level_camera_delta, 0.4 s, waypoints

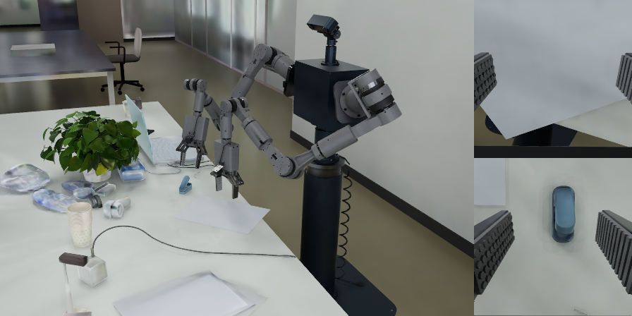R -190 731 1923, -15 93 -33, -91 0 41, 59. L -37 759 1699, 0 100 -1, -65 1 76, 81. Camera 840, 0 34 94, 100 0 0

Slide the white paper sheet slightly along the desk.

R494517502500501500494 L500516499500500500471
